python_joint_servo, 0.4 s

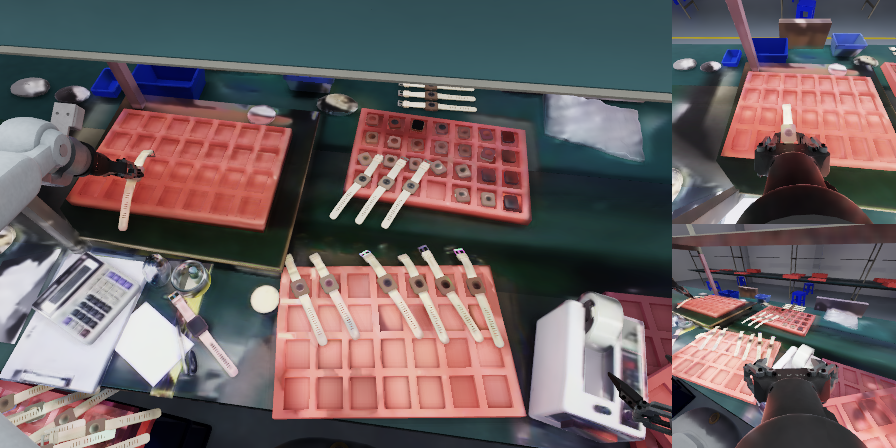R joints -133 51 111 122 55 -29 -49, 299 -457 240, 78 27 -56, 36 -93 4, 101. L joints 116 36 -57 -62 -116 38 10, 649 549 151, 50 0 -87, 1 -100 0, 37. Camera 118 3 877, 52 6 -85, 11 -99 0
right.servo_j([-2.329, 0.892, 1.943, 2.131, 0.953, -0.514, -0.849])
right.gripper.move(0.101)
left.servo_j([2.028, 0.623, -0.988, -1.077, -2.025, 0.660, 0.170])
left.gripper.move(0.037)

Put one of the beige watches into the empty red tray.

left.servo_j([2.027, 0.599, -0.965, -1.093, -1.960, 0.627, 0.231])
left.gripper.move(0.026)
